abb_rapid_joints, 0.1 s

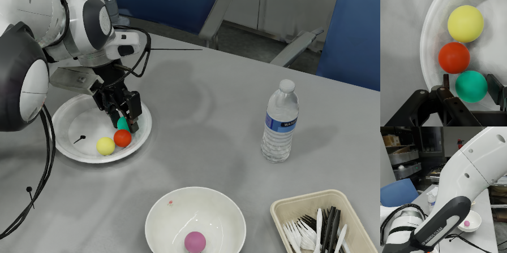R joints 21 59 7 -71 -26 118 41, 656 254 26, -2 -31 -95, 1 95 -31, 52. Camera 105 -353 835, 56 43 -71, 61 -79 0
MoveAbsJ [20.9,58.9,7.4,-71.4,-25.5,118.2,41.0], vmax, fine, tool0;
g_MoveTo 52.3;

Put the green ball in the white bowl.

MoveAbsJ [21.1,59.4,7.1,-70.4,-25.8,118.4,41.2], vmax, fine, tool0;
g_MoveTo 51.7;
